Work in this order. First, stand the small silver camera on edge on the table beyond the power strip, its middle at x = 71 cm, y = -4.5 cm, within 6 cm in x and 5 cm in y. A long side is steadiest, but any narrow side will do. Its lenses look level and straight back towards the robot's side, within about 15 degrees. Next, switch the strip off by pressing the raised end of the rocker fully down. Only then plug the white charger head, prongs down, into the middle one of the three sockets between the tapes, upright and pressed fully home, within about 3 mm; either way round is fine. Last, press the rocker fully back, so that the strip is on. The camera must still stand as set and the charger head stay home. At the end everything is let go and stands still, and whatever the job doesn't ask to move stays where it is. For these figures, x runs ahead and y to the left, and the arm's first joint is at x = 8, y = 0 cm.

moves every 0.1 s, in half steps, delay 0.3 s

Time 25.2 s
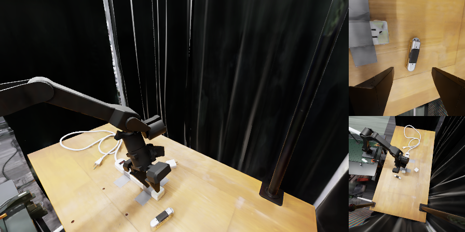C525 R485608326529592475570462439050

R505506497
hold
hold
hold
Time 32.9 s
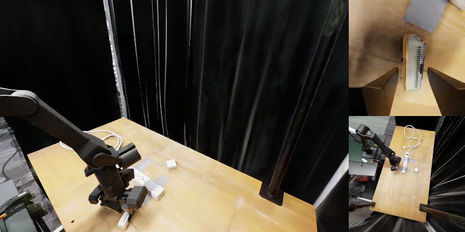C525 R461627321523597492594476475038

R499502498501500502486
R500502500500500500488
R500502500500500500488
R500500500500500500488
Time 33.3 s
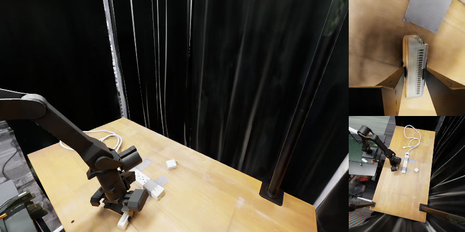C525 R462628321522597491594476474023

hold
hold
R502478504500498500490
R503456510500496500490
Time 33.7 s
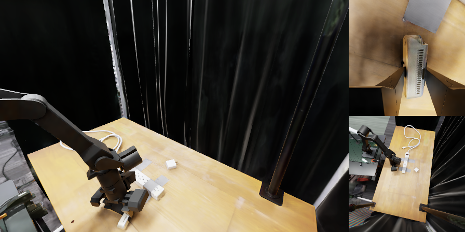C525 R462628321522597491594476474023

R513424529504488498490
R515408544504480498490
R527414576508464494490
R532432598509454491490
R540460619510446488490
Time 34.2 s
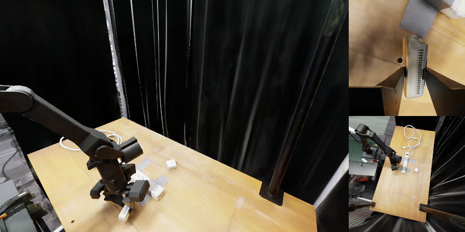C525 R464616325523597494595476481023

R543484624509444487490
R543496629508442485490
R545496628508442485490
R543496629509444482490
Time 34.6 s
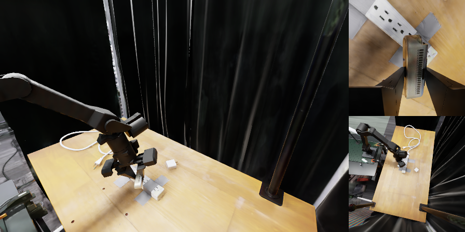C525 R472608347529595509594470513023

R545496628508446480490
R544498626507448478490
R543500624508450476490
R538520606505460479490
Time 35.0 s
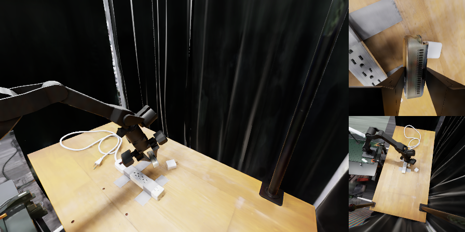C525 R481609373532591527579459546023

R538538588505470484490
R529552562504482491490
R524558544502490495490
R517552529
